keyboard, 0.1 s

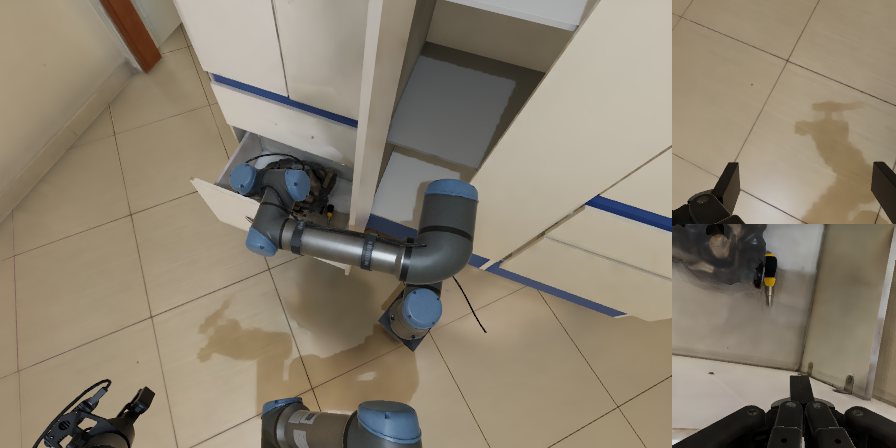R -109 982 477, 40 91 12, 91 -38 -17, 1. L -462 827 -78, -38 87 31, 65 1 76, 88. Camera 1301, 0 91 41, 100 0 0

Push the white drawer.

R> a1 s3 x1
